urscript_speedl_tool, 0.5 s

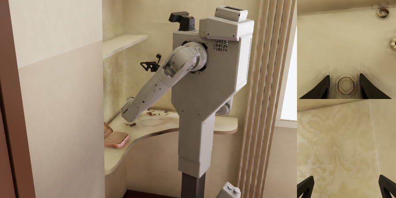R -31 471 2051, -88 -26 39, 34 20 92, 90. L -95 877 2071, 13 69 71, 96 9 -26, 40. Camera 891, 0 34 94, 100 0 0

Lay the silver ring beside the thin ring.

speedl(in_tool([0.000, 0.000, 0.000, 0.00, 0.00, 0.00]), a=5) # right
rq_move(2) # right
speedl(in_tool([0.038, 0.007, -0.032, -0.01, 0.00, 0.01]), a=5) # left
rq_move(135) # left
